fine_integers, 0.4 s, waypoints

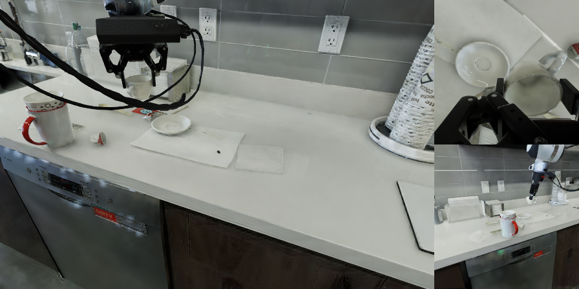R 626 -47 178, 19 17 -97, -66 75 0, 64. Camera 160 -455 381, 78 33 -53, 41 -91 3
62573,-4671,17783,-10197,27086,1317,6411

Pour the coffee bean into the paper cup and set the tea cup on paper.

56529,1969,20070,-14241,25358,1989,2375
